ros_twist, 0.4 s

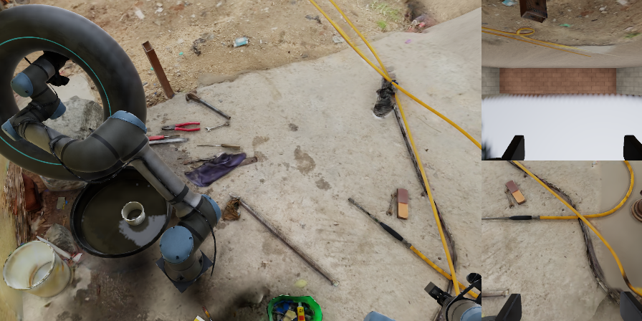R 379 -385 557, 50 -1 -87, 0 -100 1, 88. L 204 1180 579, 87 46 -15, -47 88 -1, 88. Camera -149 -153 1523, 39 40 -83, 72 -70 0

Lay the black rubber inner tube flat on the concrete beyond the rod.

right_twist: {linear: {x: 0.000, y: 0.000, z: 0.000}, angular: {x: 0.00, y: 0.00, z: 0.00}}
right_gripper: {position: 0.088}
left_twist: {linear: {x: 0.022, y: -0.020, z: 0.078}, angular: {x: 0.01, y: -0.01, z: 0.00}}
left_gripper: {position: 0.088}
